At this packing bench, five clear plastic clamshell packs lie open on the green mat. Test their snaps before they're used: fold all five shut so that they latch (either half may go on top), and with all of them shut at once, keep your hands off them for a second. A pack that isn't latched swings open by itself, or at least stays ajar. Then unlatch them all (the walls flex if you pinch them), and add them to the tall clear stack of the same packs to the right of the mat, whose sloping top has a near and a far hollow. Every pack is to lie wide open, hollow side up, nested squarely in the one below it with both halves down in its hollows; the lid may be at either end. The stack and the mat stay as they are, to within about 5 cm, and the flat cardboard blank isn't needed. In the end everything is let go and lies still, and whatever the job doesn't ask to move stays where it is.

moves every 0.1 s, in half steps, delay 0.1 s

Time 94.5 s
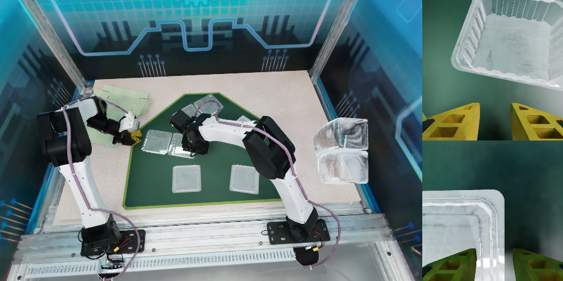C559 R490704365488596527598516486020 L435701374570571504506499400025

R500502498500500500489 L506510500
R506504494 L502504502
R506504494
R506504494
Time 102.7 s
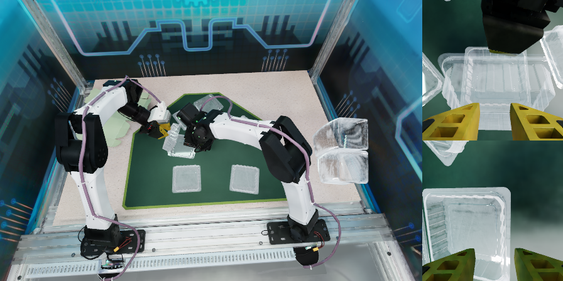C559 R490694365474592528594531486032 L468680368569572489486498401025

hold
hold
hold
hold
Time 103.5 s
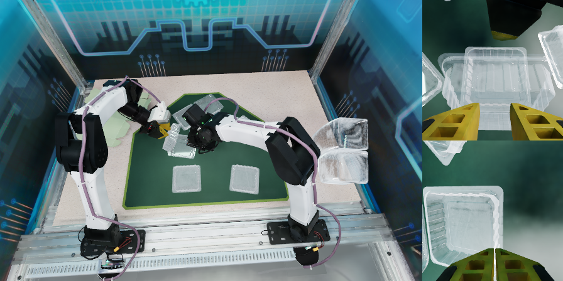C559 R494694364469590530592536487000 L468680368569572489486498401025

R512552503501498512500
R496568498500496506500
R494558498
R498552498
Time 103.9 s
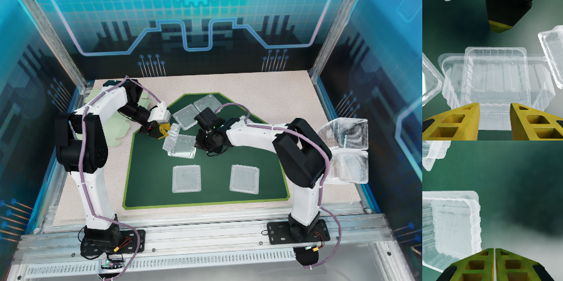C559 R497697364463587532590543487000 L468680368569572489486498401025

R504554492494500496500 L508500498
R511560489491500491500 L514502499
R513562485491500491500 L532508496
R515562485489500489500 L550512495
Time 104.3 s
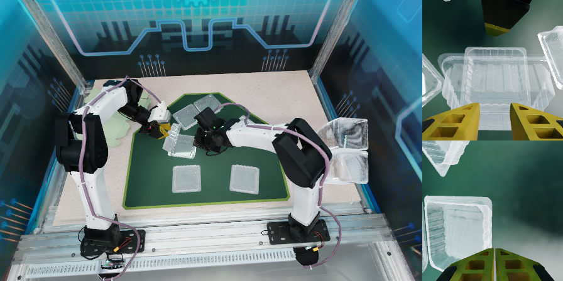C559 R496696366460585534588546489000 L468681368569572489486498401025

R513552485491500491500 L557520493
R509528491494500496500 L554522497
R506516492 L544530503504494498500
R506516492 L552540497
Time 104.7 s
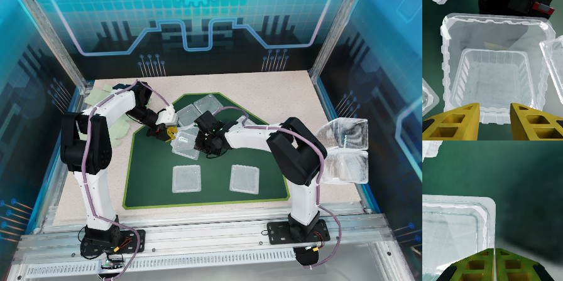C559 R497701365463587532589543488000 L474683366569572488486496401025

R506516492 L558552494
R507516490496500496500 L567566492504506498500
R517510487494500496500 L569574490504510498500
R533506482492500494500 L550572495502506498500
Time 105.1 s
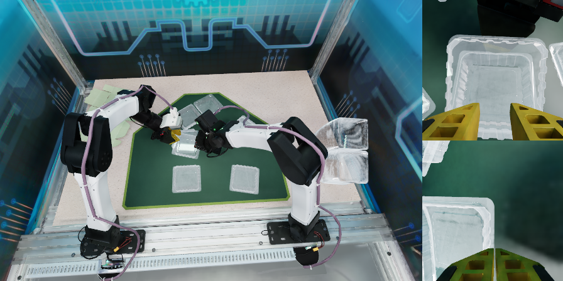C559 R497700366461586534589545488000 L478688366569572490488498401025

R539490478491500487500 L530562496
R534468476491500483500 L526558498
R517412491495500478500 L512536501
R508370498498500468500 L502530502
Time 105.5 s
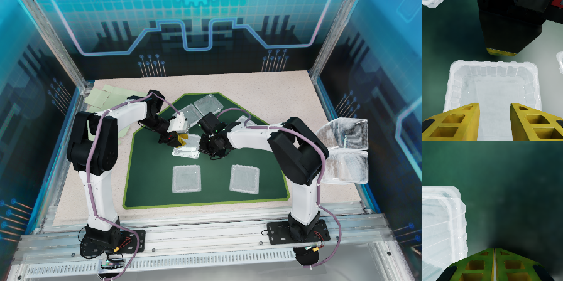C559 R502703363468591528592537486000 L483692365571570489485499401025

R518352505502500472500 L500524500
R539370490500500472500 L500516500
R600404476496500474530 L500488500
R636406478495502478530 L498460500
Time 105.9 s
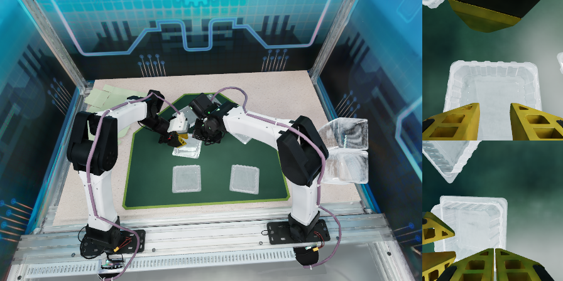C559 R500685366474592529594531487005 L484692365571570489486499401025

R655404491501502486519 L498436502
R663414496501502490500 L496414502
R662442498496498492500 L480410525
R658462504494494494500 L463414542
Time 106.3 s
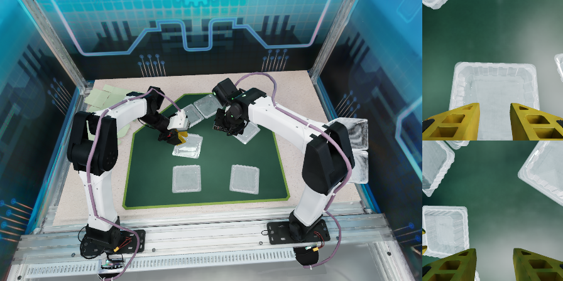C559 R521673369479593531595526484029 L483688366569572488486498401025

R649470513494490494500 L454436595486468503509
R639468516496488496500 L442472635465436508509
R596468506498486498500 L435514648451414507500
R558464498500486500500 L433536644448404505500
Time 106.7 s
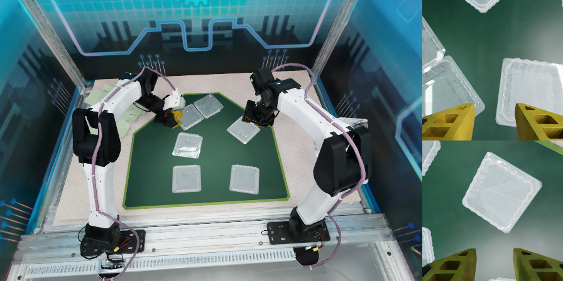C559 R547672375483594529595523480029 L478681385569572498503495400033

R521462489502488502500 L439540619454410501500
R501462488502490502500 L445536609464420496500
R499462490502494502500 L463514580482442495500
R501462490 L476494563496462496500
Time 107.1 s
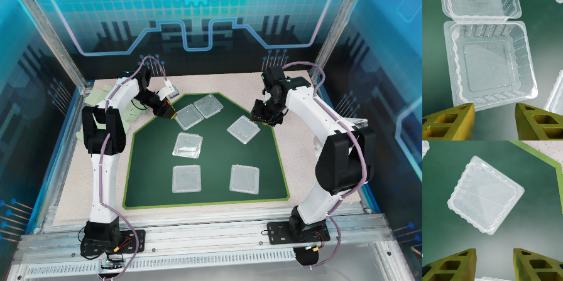C559 R552672376482595527596522485030 L469692401566575507543470414033

R501464490 L487476543504478496500
R503468490 L494472534508488496500
R502470492 L494472532510492497500
R502476494 L494474530512494499500
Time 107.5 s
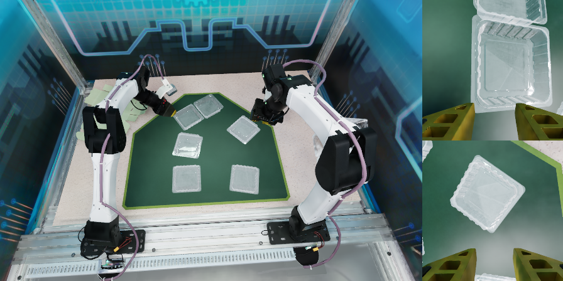C559 R551670375482595526596522486030 L468693404565575510551466421033

R502482494 L494474528512496499500
R502490498 L492474528512496499500
L495478524512498499500
L493486516508498498500
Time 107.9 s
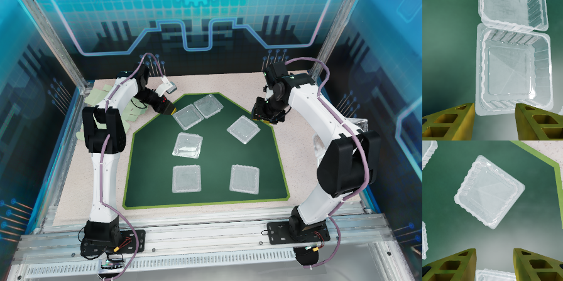C559 R552667374481594527596523486030 L468691406565575513553468421033

L494494508
L498496502
hold
L502496498
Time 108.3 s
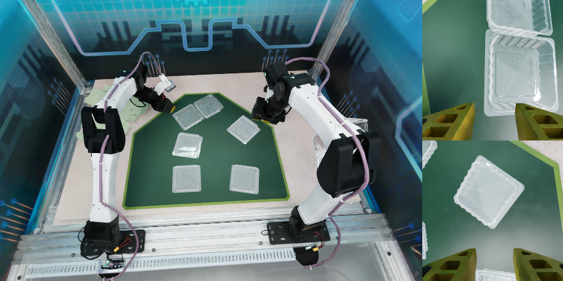C559 R552667374481594527596523486030 L467691408565574515553470421033

L502498496
L502498496
L502498496
L502498496
L502498496
L502498496
L502498496
L514514505
L523528511
L535546518
L543562521
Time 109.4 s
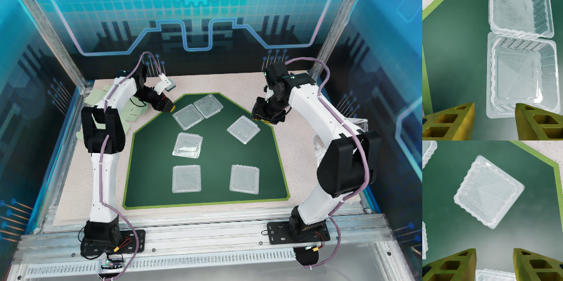C559 R552667374481594527596523486030 L467691409565574517554471421033

L547564519
L543552519
L533532520
L525522524
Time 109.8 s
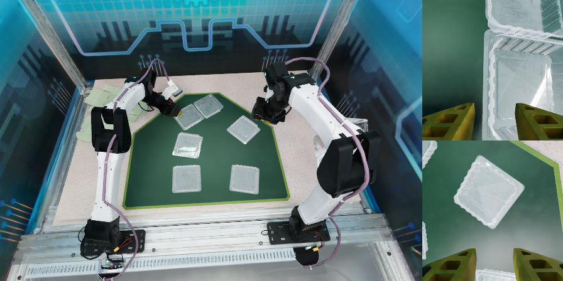C559 R552667374481594527596523486030 L473699409566574514553468422033

L515518521
L511518517
L507518512
L507516510
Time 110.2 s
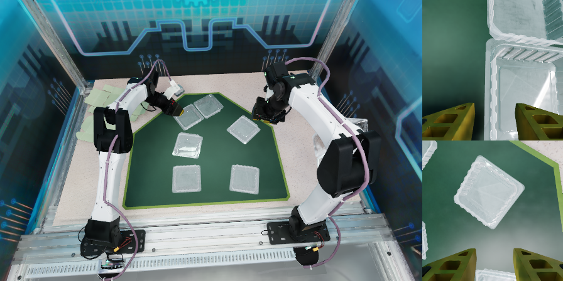C559 R552667374481594527596523486030 L475700411566574515553469421033

L508516508
L508516508
L506514506500500502466
L504508504500500502466
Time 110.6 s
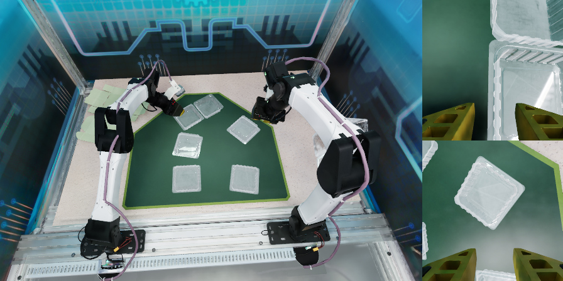C559 R552667374481594528596523486030 L475701411566574516553469421023

L502502502500500500487
L500502500500500500495
L498502498500500500495
L498502498500500500495
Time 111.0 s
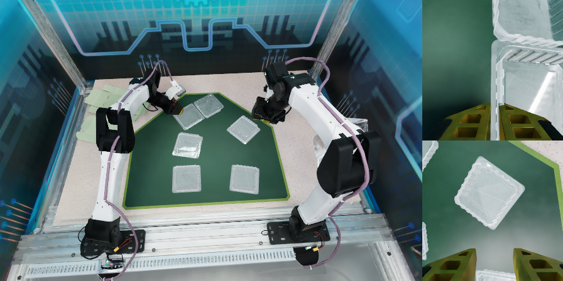C559 R552667375481594528596523486030 L476702412565574516554470421006

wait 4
L498500498
L498496496498498500495
L498482494498492500495
L498468492498486500495
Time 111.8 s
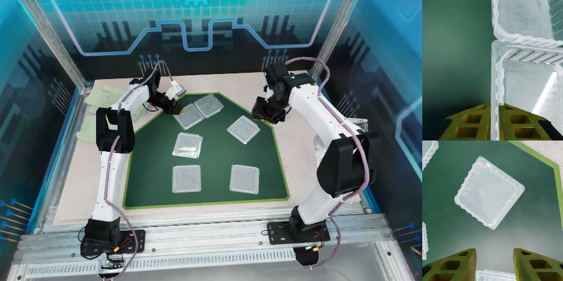C559 R552667375481594528596523486030 L476702412565574516554470421006

L501462484500474502495
L501458480500464502495
L507452480502450504495
L511446491508440502495
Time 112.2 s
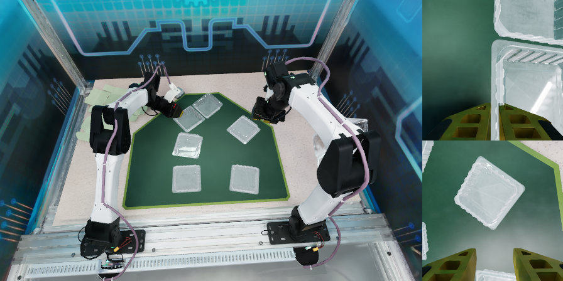C559 R552667375481594528596523486030 L475702407563575521563466430006

L514440499512428501495
L516436507514420501495
L519432515518412501495
L521430517520404499495
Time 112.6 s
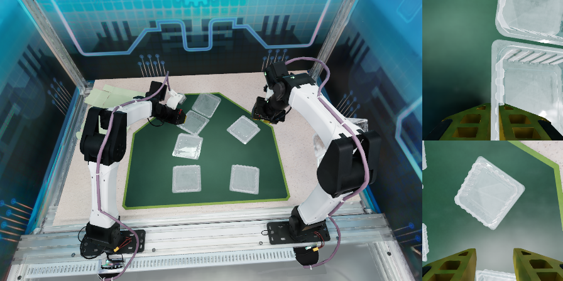C559 R552667375481594528596523486030 L479702400551579536583468454005

L521432515520398499495
L519434515520396497495
L517438515518394497495
L513438511518392497495
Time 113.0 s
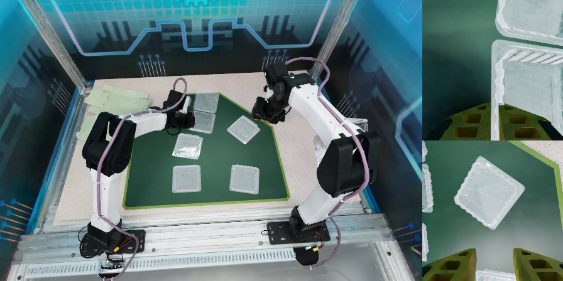C559 R552667375481594527596523486030 L487701397529579554596472490005

L511442513518394499495
L511446519516396501495
L509472519510396503495
L500506506502396506495
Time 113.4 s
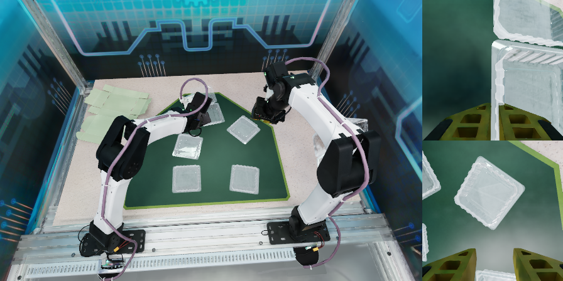C559 R552667375481594527596523486030 L496694398504575566590468530005

L486524493497406510495
L477524483497418512495
L461510478497442514495
L455496481499462514495
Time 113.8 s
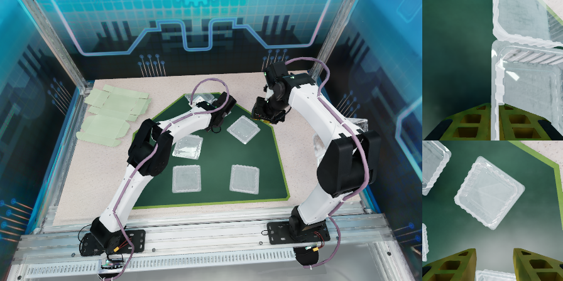C559 R552667375481594527596523486030 L503699401480576562570467563005

L455500483499476516495
L464508492501484514495
L472508498503490512495
L474510498501492512495
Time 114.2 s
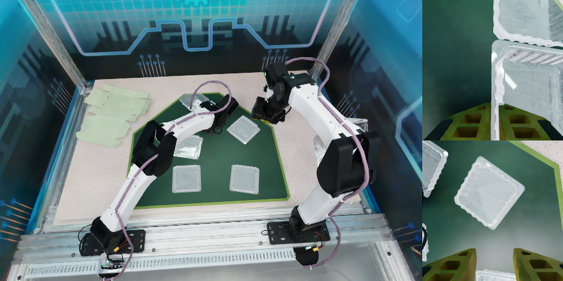C559 R552667375481594527596523486030 L500701399473576559564468570005

L474508496501494514495
L474508496499494514495
L474508496499494514523
L474508496499494512523
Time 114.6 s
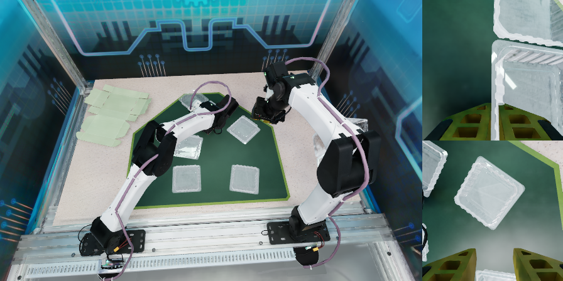C559 R552667375481594527596523486030 L500701399473576559563468570008

L476508497499494512516
L480504497499496512500
L484502497499498510500
L488498497500498506500
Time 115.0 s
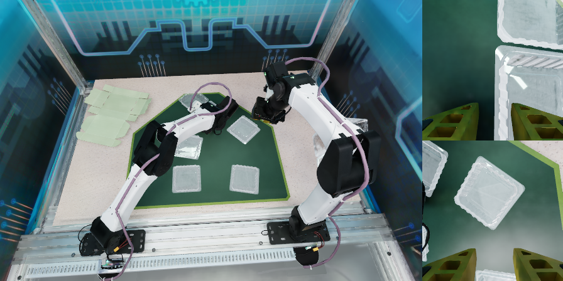C559 R552667375481594527596523486030 L499702399469574559563469571027

L494494498
L498494498
L504474492
L509454487
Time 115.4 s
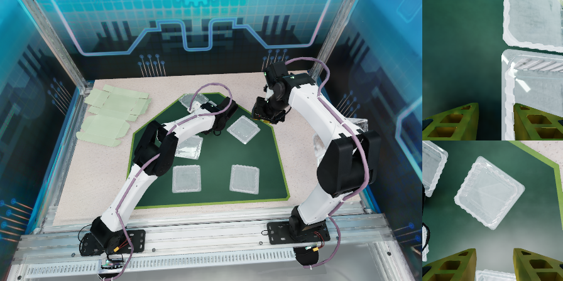C559 R552667375481594527596523486030 L497702398467574559563471572027

L509422485
L513388487
L500374492504502494500
L482370495504504494500
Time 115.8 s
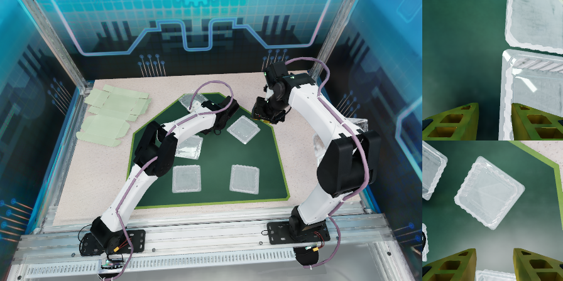C559 R552667375481594527596523486030 L497699396464575556564475573027

L482390497504504492500
L492408502507504490500
L494434504504504492500
L494452504502504494500
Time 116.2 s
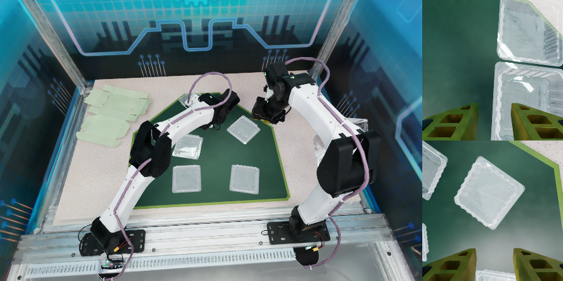C559 R552667375481594527596523486030 L496689395465574557564474572027

L496456504502504494500
L496456504502504494500
L498458502502504494500
L502466500502502494500
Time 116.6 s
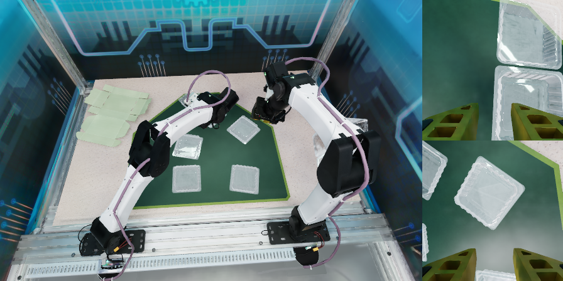C559 R552667375481594527596523486030 L495687395466574558564474572027

L504482498
L504502498
L504510498
L504508500
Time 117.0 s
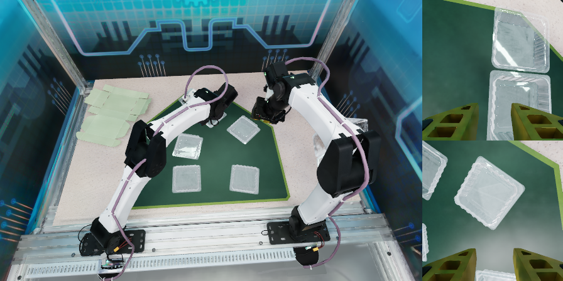C559 R552667375481594527596523486030 L495682395467574559564472571027

L504506500
L502506500
L502506502
L504506502
L504506502
L504506502
L504504502
L502506502
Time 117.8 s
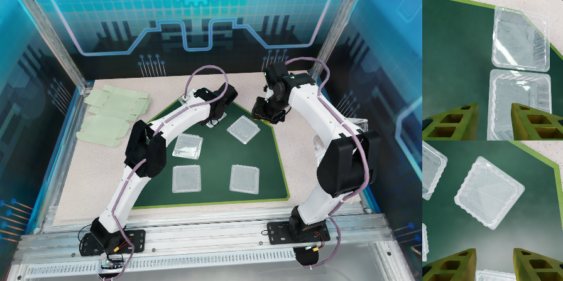C559 R552667375481594527596523486030 L495682395468574559564472571027

R492502502502502500500 L467516508476528505500
R486506503502506498500 L433528516451554511500
R449520513508520494500 L399530518435582514500
R419536521513532491500 L389508519433598510500
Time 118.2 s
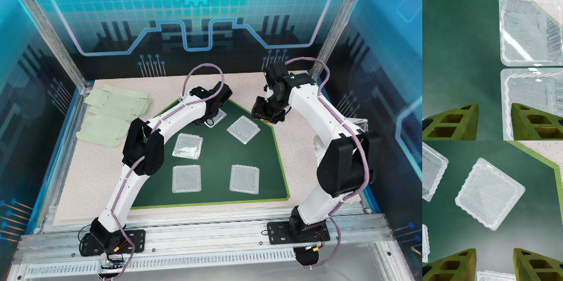C559 R551667375482594529596524484030 L489688396471582550574486566027

R382554531519548485500 L406488502442612498500
R375566539523562481500 L431478488453622487500
R379566549527572480500 L445478475465628480500
R382550559535578480500 L450480473477628475500
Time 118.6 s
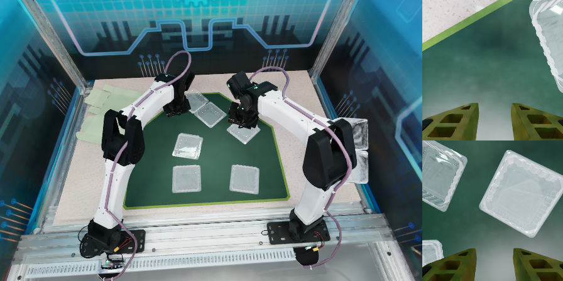C559 R530677377494594535594517472030 L469690400489594531596502529027

R396530560539576482500 L450478473496628468500
R413524549537572482500 L451474475510628461500
R460516526527556484500 L461464480527624456500
R500512506515542481500 L471452490539618454500
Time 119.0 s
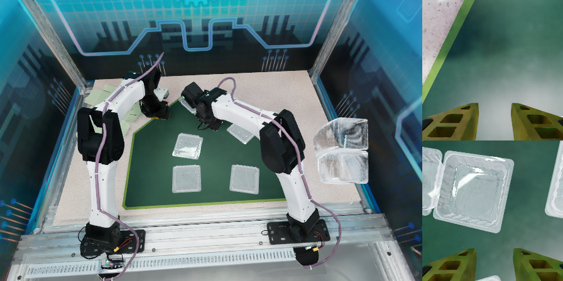C559 R506684387509587549583520448030 L454692394515597517596489475027

R531504490507526480500 L475446490557612455500
R533498490503516482500 L475442488569608456500
R529500488501510484500 L477440487577596457500
R525502487499506486500 L480436495583586457500
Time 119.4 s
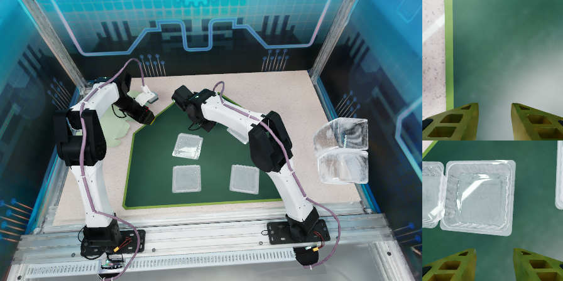C559 R505685388517584551576522439030 L444690390542589517571480432027

R523502489499504486500 L498442500570566466500
R521502489499504486500 L514446505556546473500
R519502489499504488500 L526452506539530480500
R512502493500502492500 L528456504529520486500
